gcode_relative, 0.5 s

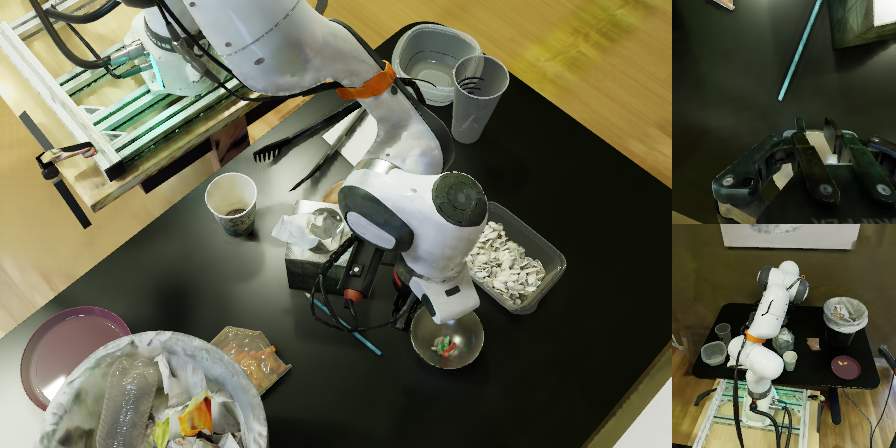R 626 -34 116, -6 -10 -99, -51 86 -6, 27. Camera 863 -366 1168, -35 30 -89, 64 77 0

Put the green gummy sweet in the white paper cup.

G91 G1 X22.7 Y22.4 Z-8.7 A-0.6 B0.1 C4.9 S27.6
